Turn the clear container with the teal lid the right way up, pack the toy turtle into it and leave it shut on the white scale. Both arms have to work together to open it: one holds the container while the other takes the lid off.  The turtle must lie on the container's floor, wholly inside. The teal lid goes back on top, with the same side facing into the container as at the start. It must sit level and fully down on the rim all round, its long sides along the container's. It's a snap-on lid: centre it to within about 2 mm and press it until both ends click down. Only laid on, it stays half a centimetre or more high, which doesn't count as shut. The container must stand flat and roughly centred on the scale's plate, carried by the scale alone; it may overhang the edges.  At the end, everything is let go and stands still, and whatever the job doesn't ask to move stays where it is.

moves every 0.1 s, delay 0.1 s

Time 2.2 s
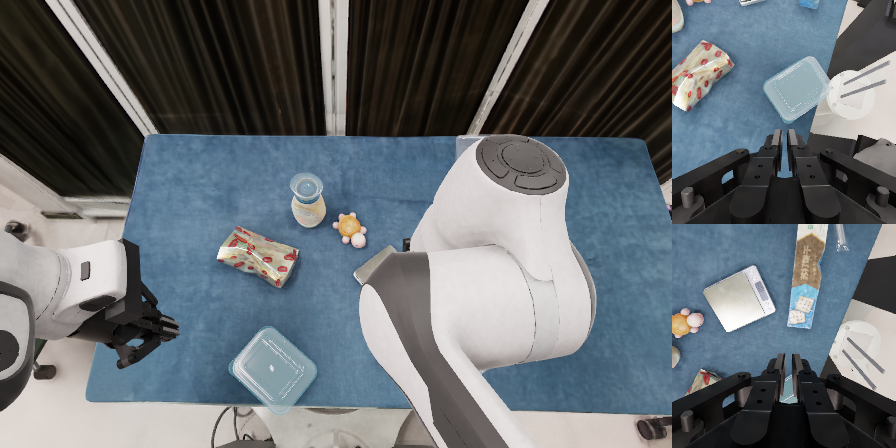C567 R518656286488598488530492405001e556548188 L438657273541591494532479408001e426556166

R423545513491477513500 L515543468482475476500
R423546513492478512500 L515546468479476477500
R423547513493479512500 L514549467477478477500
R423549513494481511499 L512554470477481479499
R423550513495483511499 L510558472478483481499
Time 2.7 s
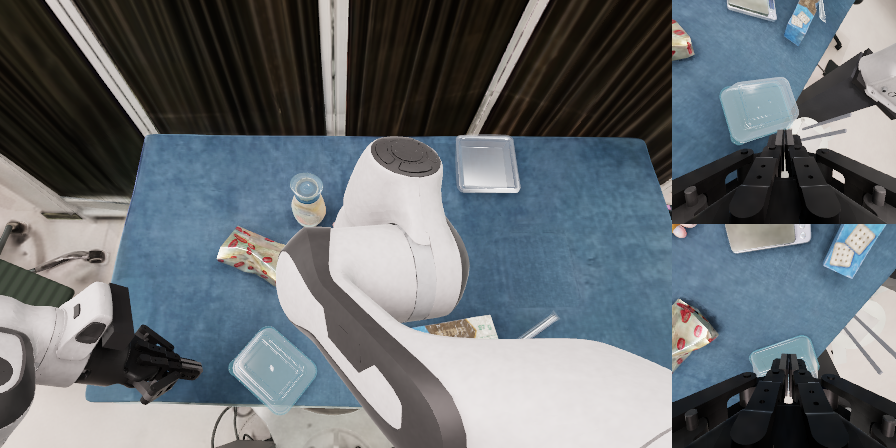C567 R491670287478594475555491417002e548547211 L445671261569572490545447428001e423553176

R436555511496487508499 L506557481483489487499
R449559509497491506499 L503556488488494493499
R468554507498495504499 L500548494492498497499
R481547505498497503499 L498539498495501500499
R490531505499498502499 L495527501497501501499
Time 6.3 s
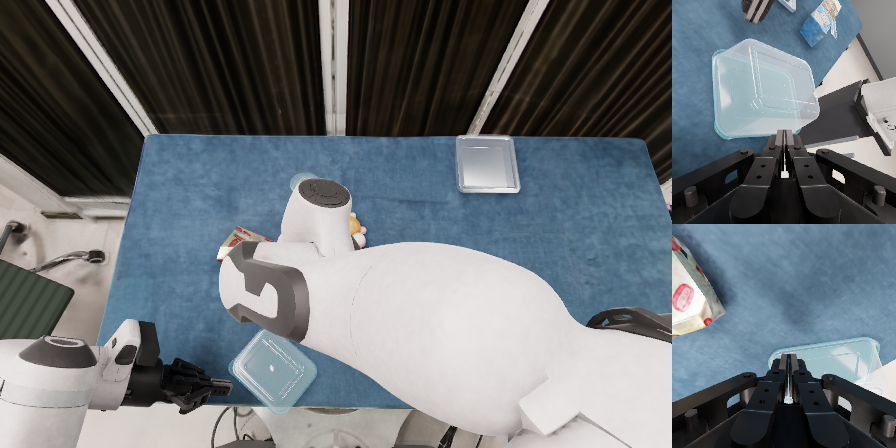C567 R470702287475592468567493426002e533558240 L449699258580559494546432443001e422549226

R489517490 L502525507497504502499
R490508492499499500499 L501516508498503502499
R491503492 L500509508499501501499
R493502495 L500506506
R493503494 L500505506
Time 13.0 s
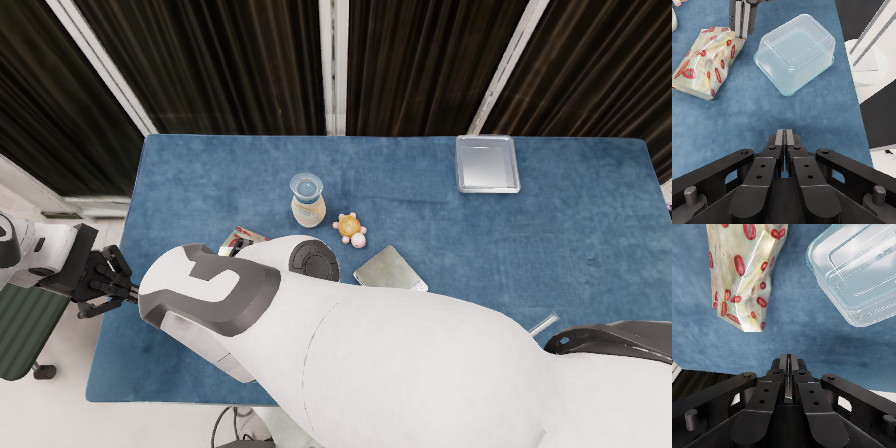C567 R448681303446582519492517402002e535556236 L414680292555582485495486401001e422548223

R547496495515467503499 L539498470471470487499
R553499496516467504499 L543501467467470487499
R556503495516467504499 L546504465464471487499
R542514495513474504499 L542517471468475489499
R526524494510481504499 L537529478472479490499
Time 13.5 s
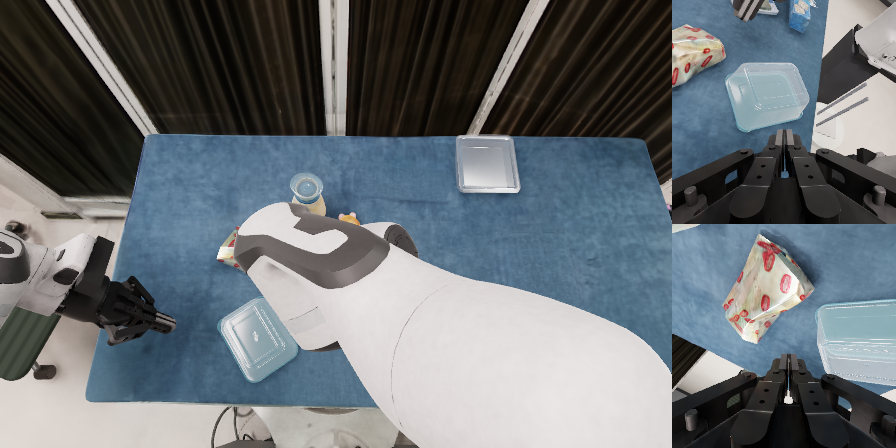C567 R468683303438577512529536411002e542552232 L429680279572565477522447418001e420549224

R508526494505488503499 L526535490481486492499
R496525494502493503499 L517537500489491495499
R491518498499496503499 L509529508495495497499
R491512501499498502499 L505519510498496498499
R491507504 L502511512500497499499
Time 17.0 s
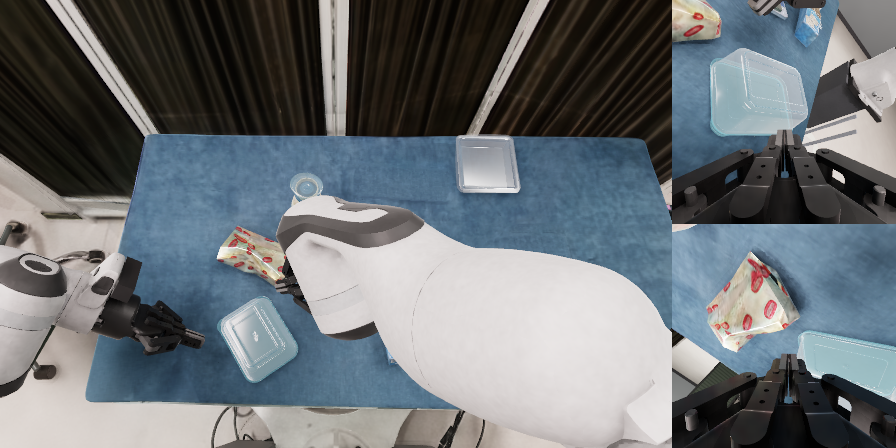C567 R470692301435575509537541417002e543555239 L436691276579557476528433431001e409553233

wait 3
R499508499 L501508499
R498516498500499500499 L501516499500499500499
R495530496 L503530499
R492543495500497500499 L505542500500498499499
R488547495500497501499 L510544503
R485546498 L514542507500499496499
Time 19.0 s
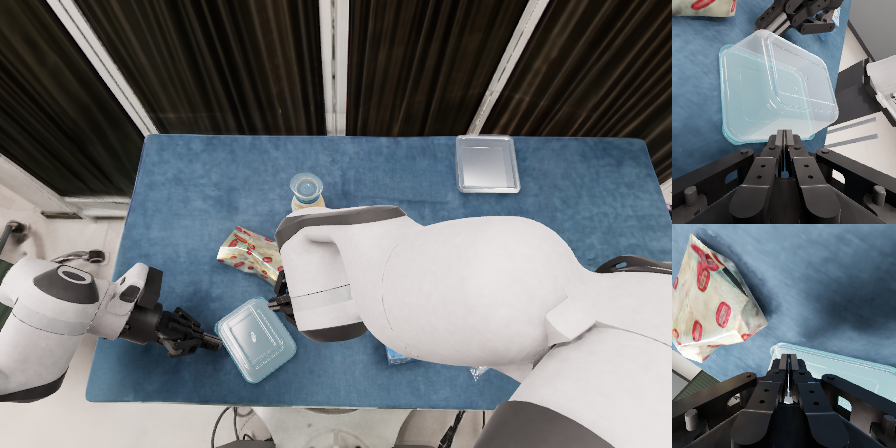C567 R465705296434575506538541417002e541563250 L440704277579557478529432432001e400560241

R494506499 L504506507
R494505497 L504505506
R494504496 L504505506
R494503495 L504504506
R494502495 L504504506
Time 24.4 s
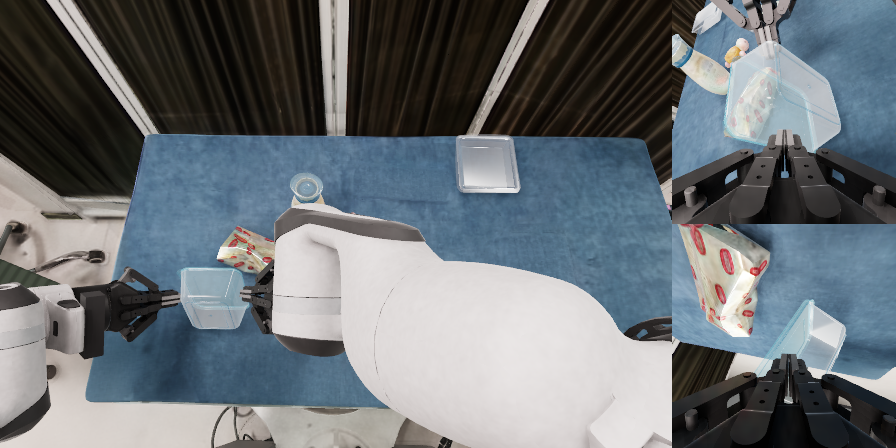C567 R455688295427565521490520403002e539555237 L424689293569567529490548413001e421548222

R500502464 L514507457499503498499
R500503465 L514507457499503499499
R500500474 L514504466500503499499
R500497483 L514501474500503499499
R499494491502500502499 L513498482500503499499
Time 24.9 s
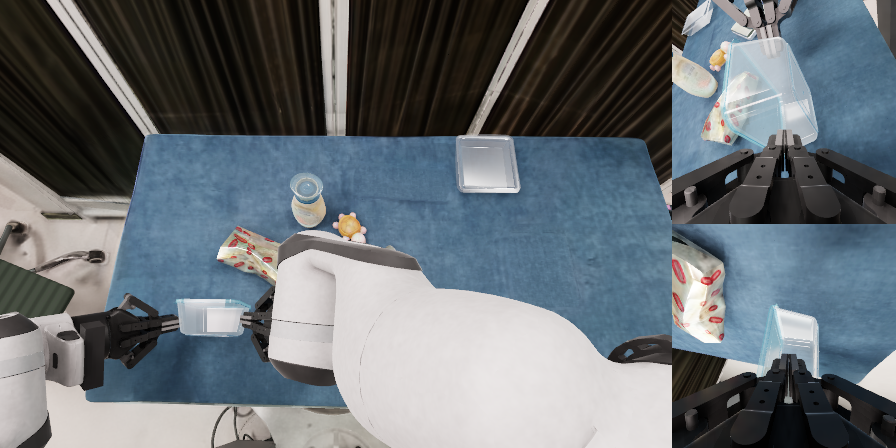C567 R455692285428566520491519402002e538554235 L425692284569567529491548413001e422548221

R498492495502500503499 L512497486500503499499
R498491496502500503499 L512497487500503499499
R498491496502500503499 L512497487500503499499
R498491497502500503499 L512497487499503499499
R498491497502500503499 L512497487499503499499
R497494498502501502499 L508498493
R496498499 L504499499500502500499
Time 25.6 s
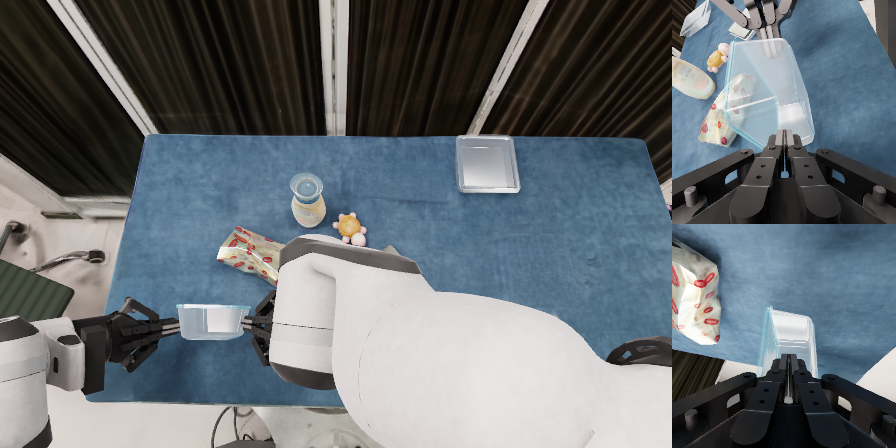C567 R456692284428566520491520402002e538554235 L425692283569567529490548413001e422548221

R500498500 L500499499
R505498500502501501499 L495498499500501501499
R510497502 L488498497498500500499
R515496502 L481498496497499499499
R522494502 L478497495488492496499
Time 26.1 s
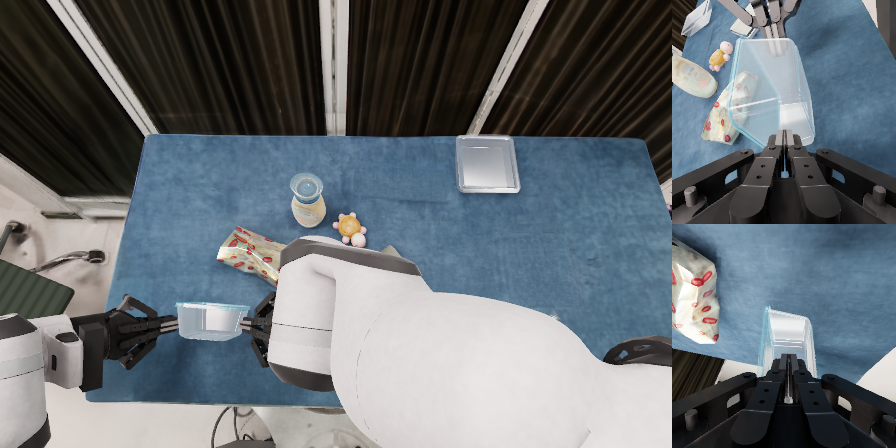C567 R455692284428566520491520402002e538554234 L423691285568567529490548413001e422548221

R529491502 L479496494480484492499
R530479502502498499499 L484494495472477488499
R529467502502497498499 L488491495468472486499
R523455501503491495499 L492489495465470485499
R518446498505486492499 L494487495464469485499
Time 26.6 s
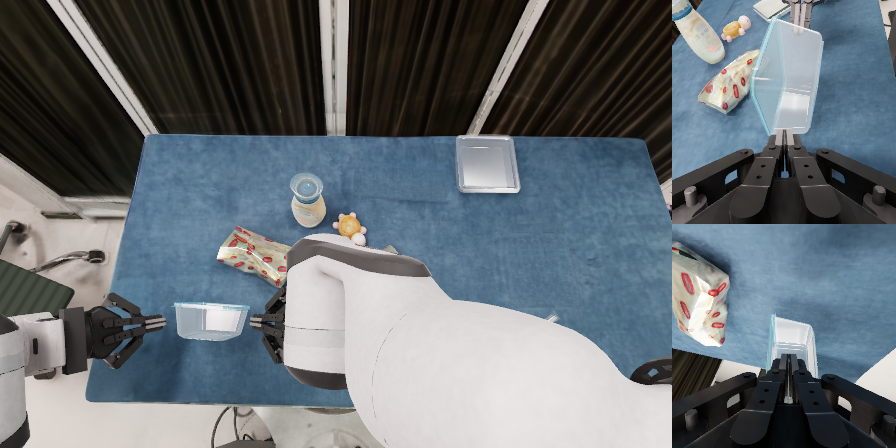C567 R461689286428567517497521402002e539552229 L417690285568568528521518404001e420548221

R515445494505482489499 L496486495463468485525
R514447492505480488499 L496485494463468485525
R510454490505479488499 L497484493462468486522
R506462490504479488499 L497483493462468486513
R499473491503478488499 L498483493462467487500
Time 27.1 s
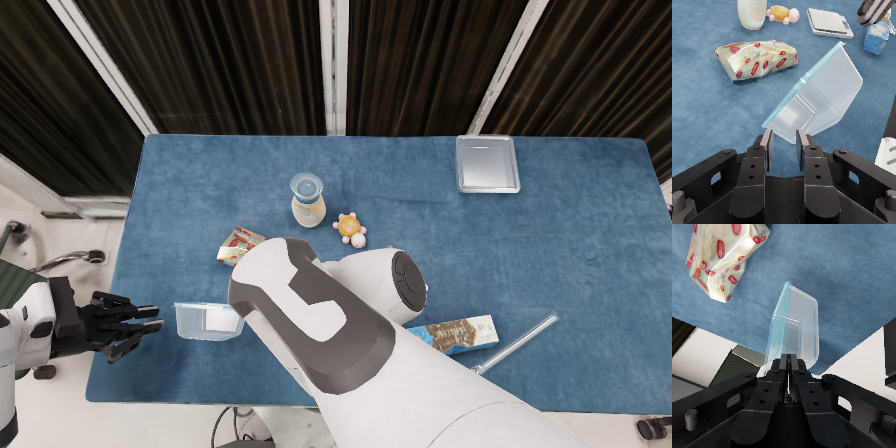C567 R459671285434575501530527409002e541548213 L416688286569567526558469425027e421548220

R492482494502478489499 L499483492462467487500
R484490498501478490499 L499483492462468488500
R479496500501477491499 L500483491462468488500
R474502501499477493499 L500484492462468488500
R471505502498477494499 L500484491461468489500
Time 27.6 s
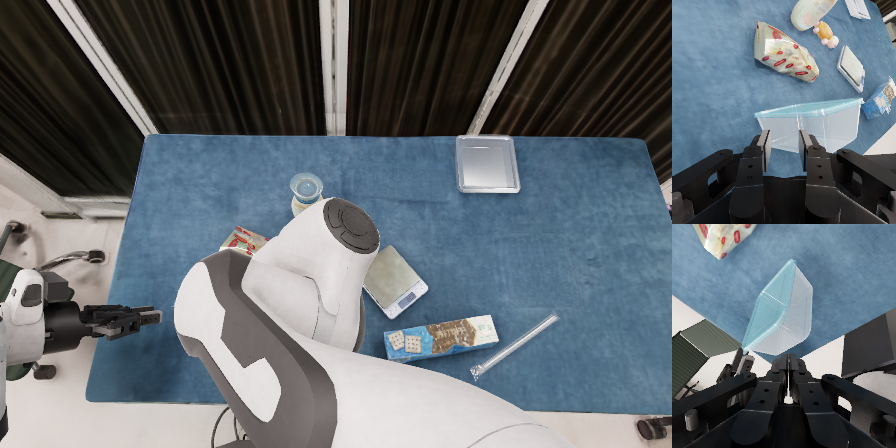C567 R451666282447583485562526426002e541548214 L417684287570567525571434477027e423547219

R470506504497479495499 L500484491461468489500
R470506505497481496499 L500484491461468489500
R472504504497485497499 L501484491461468489500
R474503503497488497499 L501484491461468489500
R480502502497492497499 L501485491461468490500
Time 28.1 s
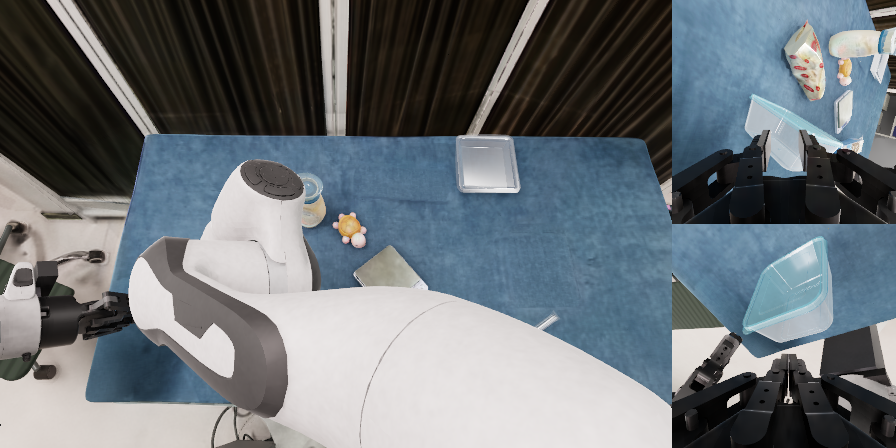C567 R440668282456585471581523446002e538552228 L417681288570567524556427540027e427547217

R485501502498495497499 L501484491461468490500
R493500502498498497499 L502484490461468490500
R499499502499500497499 L502484490461467490500
R503498502499501497499 L504485489463470491500
R505498502499502497499 L505487489465472492500e519499486
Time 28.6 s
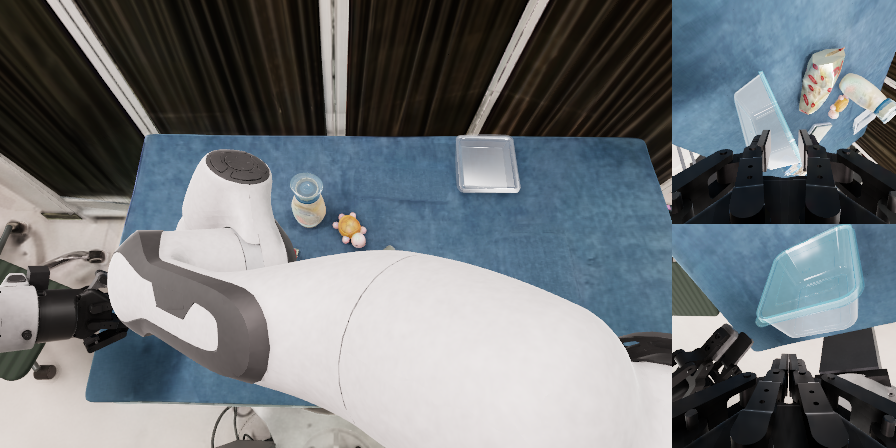C567 R435669282458585467584523451002e537555235 L419677289571567522519451585027e430547216

R506497501499502497499 L506489489471478494500e518499486
R506497501500502497499 L506491488477483496500
R506498501500502497499 L505492488485490498500
R505498501 L503493487490495499500
R505498501 L501494486494498500500
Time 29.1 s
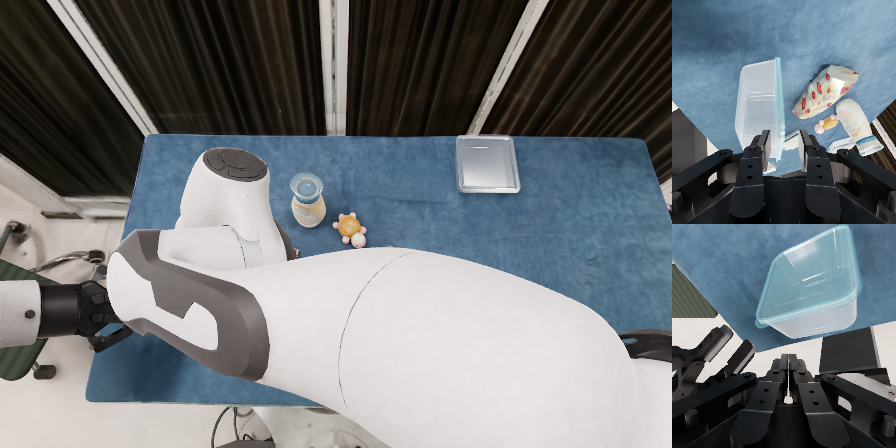C567 R435669282459585467584520450002e537555235 L421675290571568521497473596027e432546214

R504497500 L501495486496499500500
R503497500 L501495486496500501500
R502498499 L501496486496500501500
R502499499 L500496487
R502500498 L500497491
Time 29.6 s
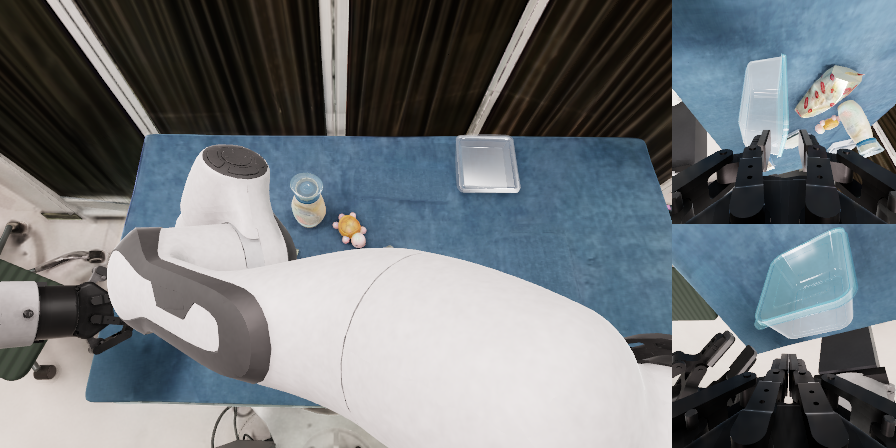C567 R436668283460586467584520449002e537554235 L421675287571568519496477597027e434546213

R502502498 L501499494
R502502498 L501500498
R501502499
hold
hold
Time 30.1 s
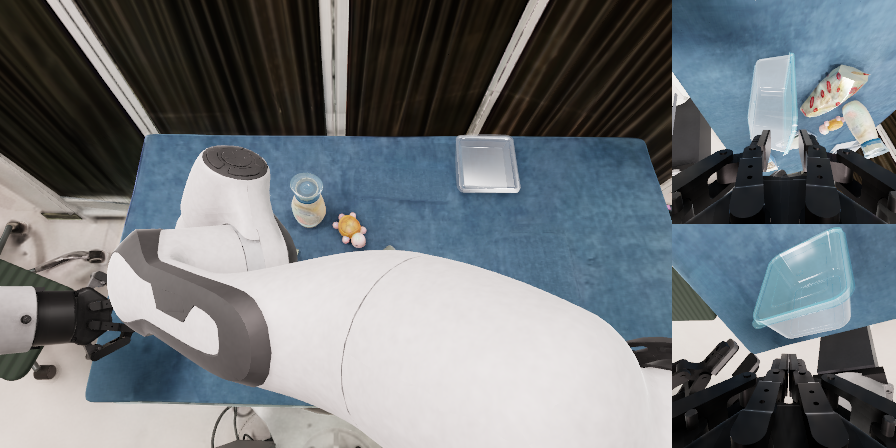C567 R436668282460586467584520449002e537554234 L421674286570569519496478597027e436546212

L499501502
L499501502
L499501502
L499501502
L499501502
L499501502
L499501502
L499501502
L499501502
L499500502
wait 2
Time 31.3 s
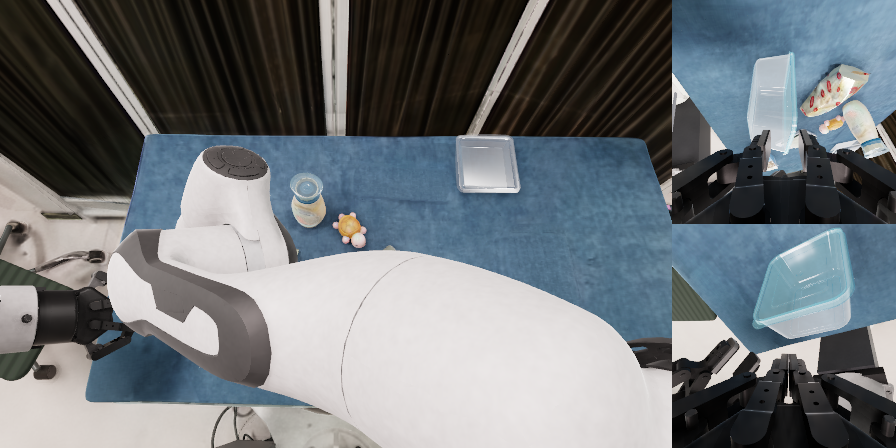C567 R436668282460586467584520449002e537554234 L421674286570569519496478597027e436546212

hold
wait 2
R499506501500503500499 L501503503501503500500
R499511503500506500499 L502505506501506500500
R498517503499510500499 L503506510501509500500
R497521502499513501499 L505507512501511500500
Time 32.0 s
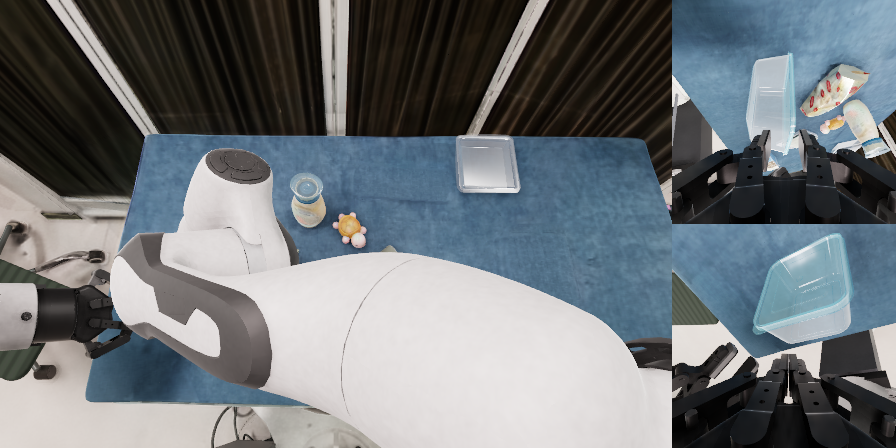C567 R437670284459586471582520446002e537554234 L421674287571569516499478597027e434546213

R495520500498510501499 L506508511501508500500
R495518498498507501499 L506508508501505500500
R494514498497504501499 L505507505501503500500
R493511499498502501499 L505507503
R493509500498502501499 L505507502
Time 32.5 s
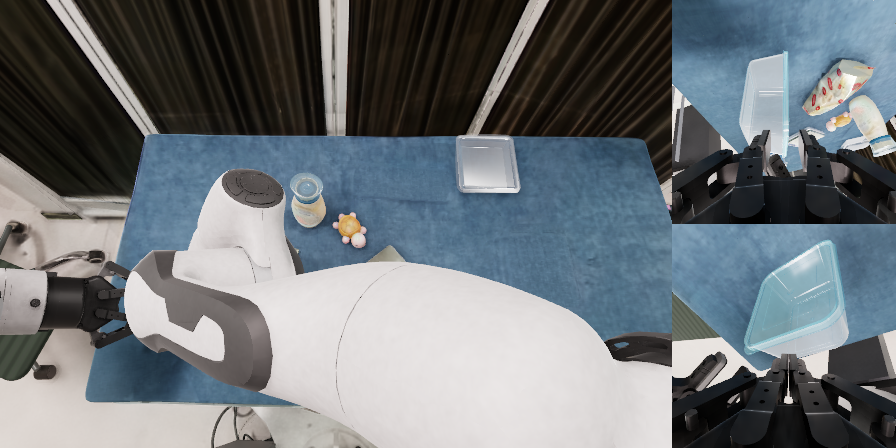C567 R438675284457587474578520440002e536555235 L422676289572568512504478597027e429547217

R493509500 L506507503
R494510499 L508508503
R496511499 L509508503
R498514498497501500499 L509508503
R499517497497500500499 L509507503
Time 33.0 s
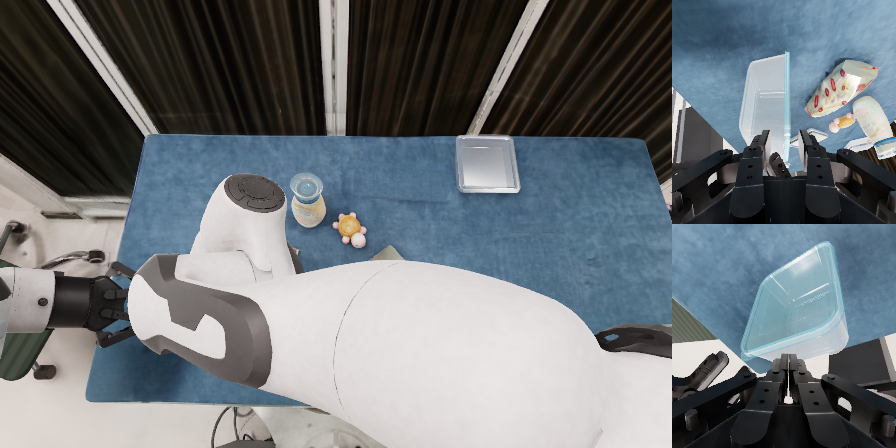C567 R438678283457587474577520440002e536555236 L424678289572568510506479598027e428547218

R500519497497500500499 L507506503
R502522497497500499499 L506505503
R502522497497500499499 L505504503
R502522497497500499499 L505503503
R502522497497500499499 L506503503502499500473
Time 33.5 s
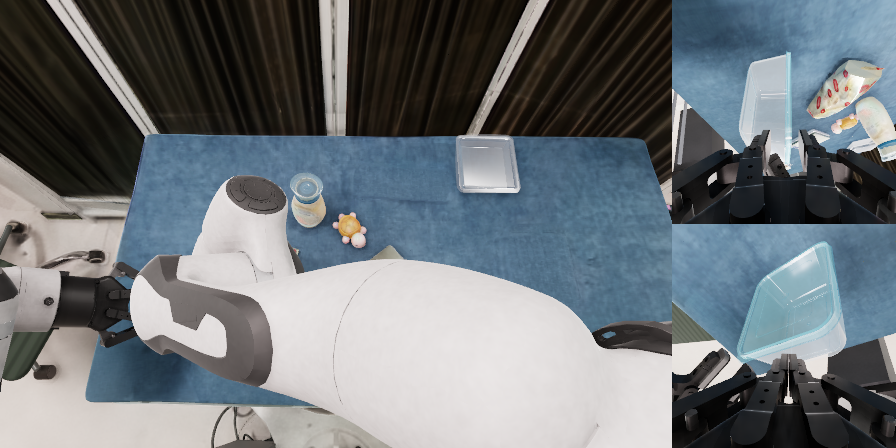C567 R438678283458587474577520439002e536556237 L424679289572569510507479598027e427547218

R502522497497500499499 L506503503502499500473
R502522497497500499499 L505503502502499501477
R502522497497500499499 L504502500501500501487
R502522497497500499499 L502502498
R502522497497500499499 L502502497
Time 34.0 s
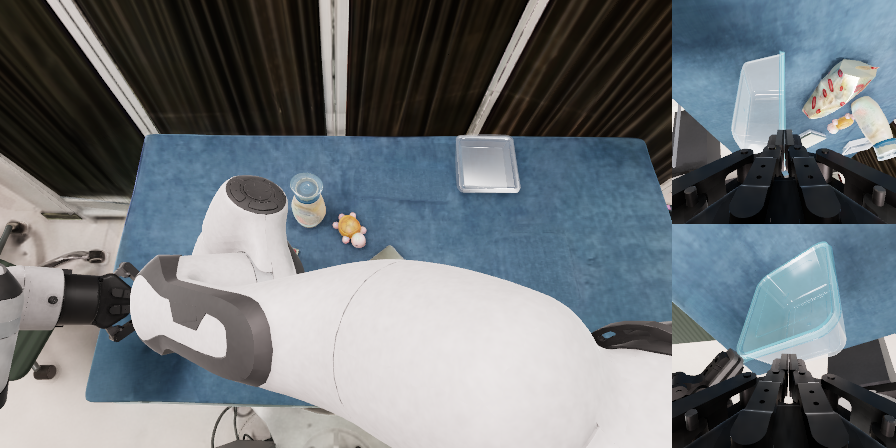C567 R438678283457587474577520439002e536556237 L425679291572568512506477597001e427547219

R502522497497500499499 L502502497
R502522497497500499499 L502502497
R502522497497500499499 L502502497
R502522497497500499499 L502502497
R502522497497500499499 L502502497
R502522497497500499499 L502502497
R502522497497500499499 L502502497
R502522497497500499499 L502502497
R502522497497500499499 L502502497
R502522497497500499499 L502502497
R502522497497500499499 L502502497
R502522497497500499499 L502502497
R502522497497500499499 L502502497
R502522497497500499499 L502502497
R502522497497500499499 L502502497
R502522497497500499499 L503501499
R502522497497500499499 L503500502
R502522497497500499499 L503499506
R502522497497500499499 L504497510
R502522497497500499499 L504496516
R502522497497500499499 L505494520
R502522496497500499499 L505492526
R502522496497500499499 L505491530
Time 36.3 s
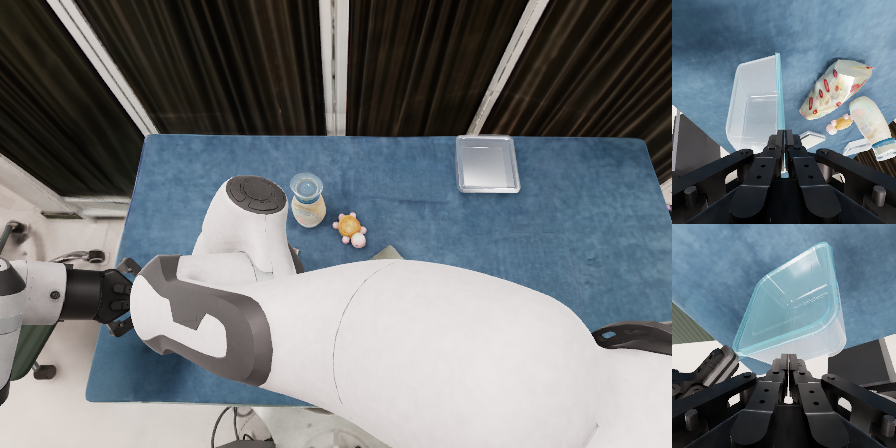C567 R438678283457587474577520439002e536556237 L426679294571570512508476597001e427547219

R499516498497500500499 L493483530
R496509498 L480475528498498498499
R493503498497500501499 L453471523498498498499
R490497499498500502499 L432469515497499498499
R490487499 L420472508497500497499
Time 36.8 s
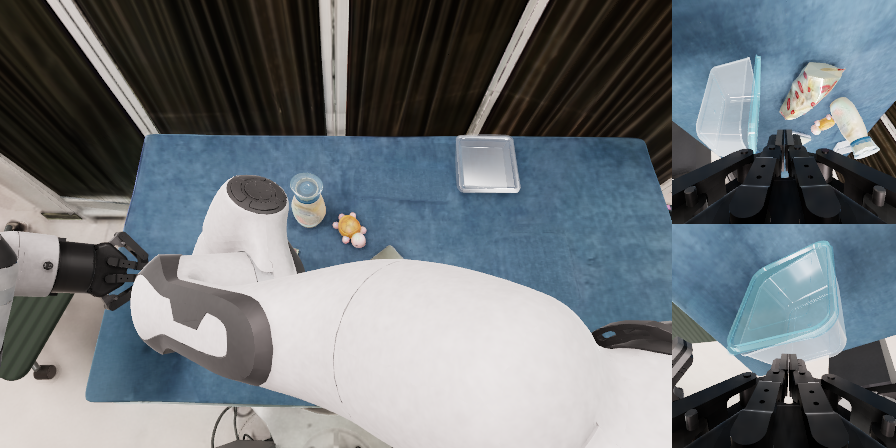C567 R438678284457587475577520439002e536555236 L419672303570570514507475596001e424548221

R490478499 L417477503497500496499
R495469506489505500499 L432484501496500496499
R500463511481510498499 L447488500496501496499
R506469521470516495536 L469492500496502497499
R510478529463520492536 L483493499496502497499
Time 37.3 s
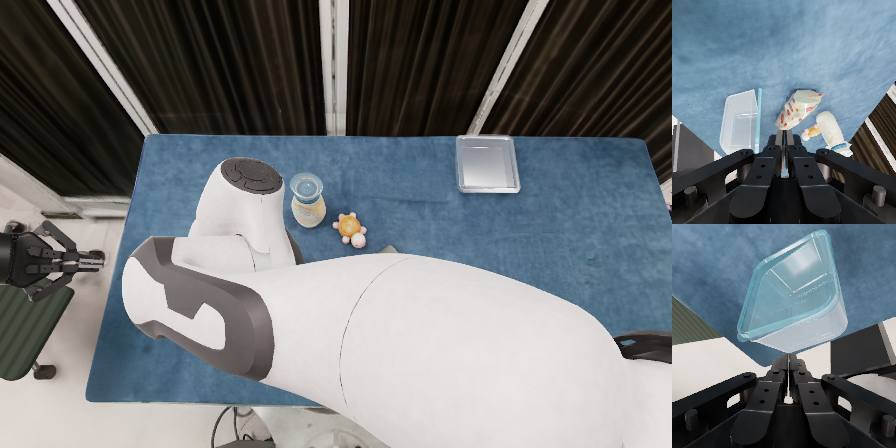C567 R438670285457584467572510432004e537556238 L396667305570570515505474596001e415549223

R510489531458521489534 L491493497496502498499
R507498532456520486525 L493493495496502498499
R504504531455518483517 L493493494496502499499
R502506531455517481508 L493493494496502499499
R501506532455515479500 L493494495496501499499
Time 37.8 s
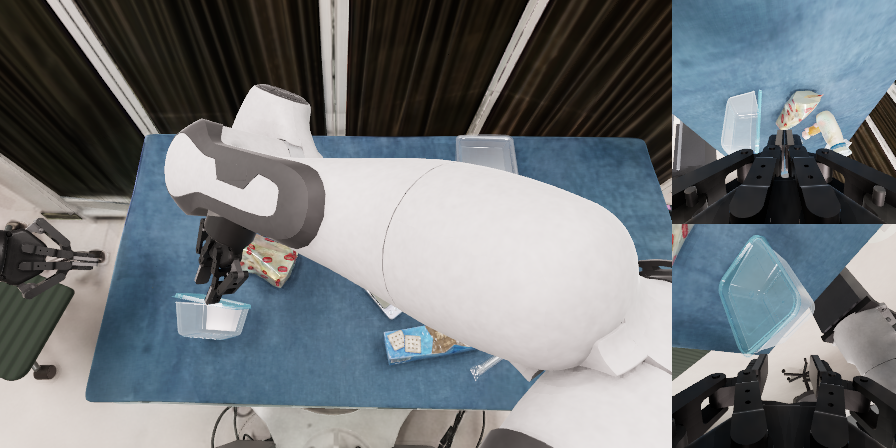C567 R445665294459568440548460422038e538565251 L395667305571569513506475597001e412550224

R502506533456513477500 L494496497
R502510532457511474500 L496498498
R503516531458508472500
R499524520462505472500
R495531510465503474500
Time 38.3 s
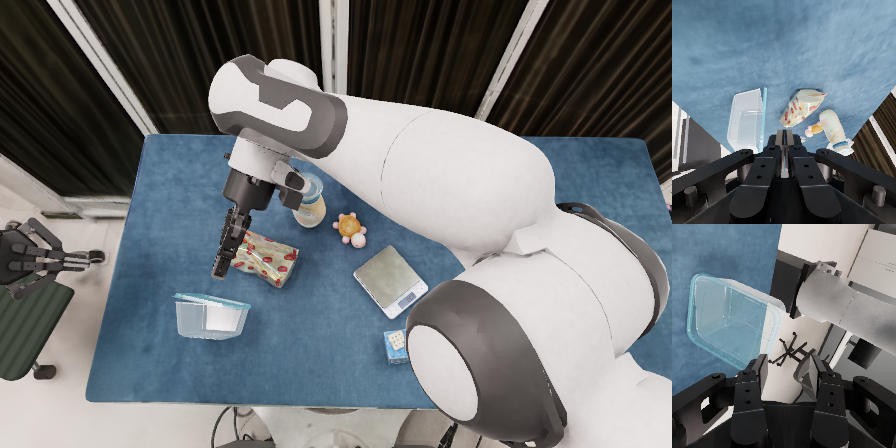C567 R448667302465542417514414450038e535585269 L393665304572569511506478597001e411550224

R492532501474501480500
R491529497482499487500
R493517499490499493500
R496505503494499497500
R499497505497499499500
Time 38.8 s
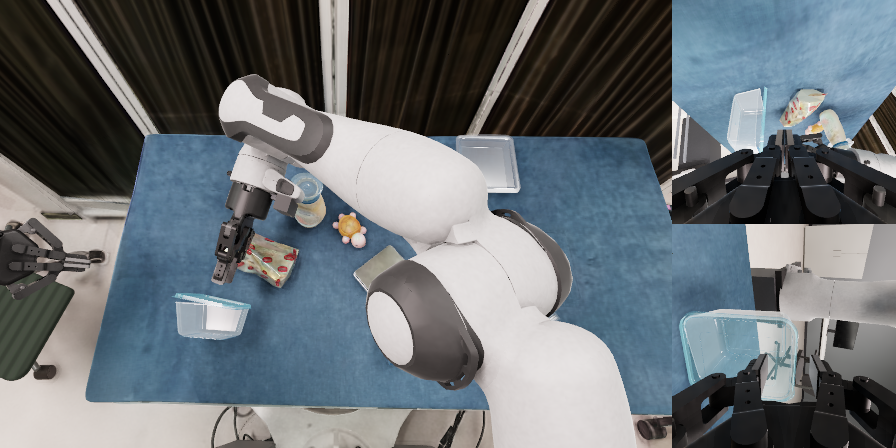C567 R446678300470529409497405470038e530603277 L393666304572568511506478597001e411550224

R501494506
R501496505
R502497503
R501500502
R499502501
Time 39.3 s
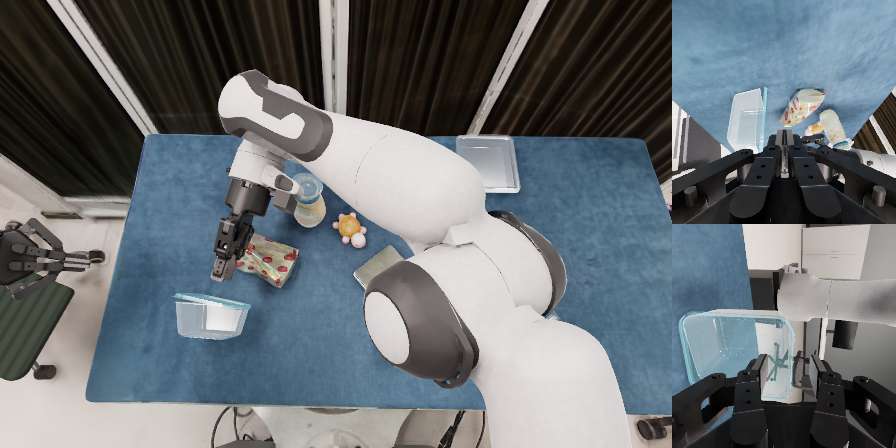C567 R447676301471529409497404471038e530604277 L393666304572568511506478597001e411550224

R498502501
R498501500
hold
R499498501
R500497501
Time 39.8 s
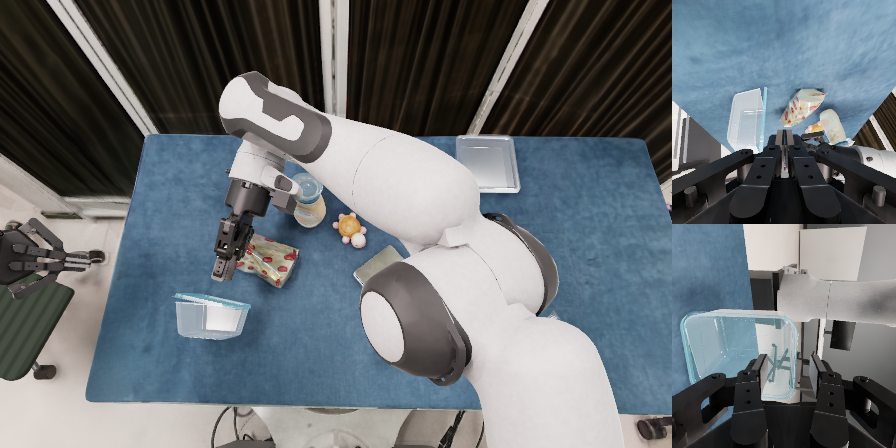C567 R446677302471528408497404472038e529607277 L393666304572568511506478597001e411550224

R500498500
hold
hold
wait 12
R501490501500500500462 L505502498500499500523
R501481502500500500462 L509503496500499500523
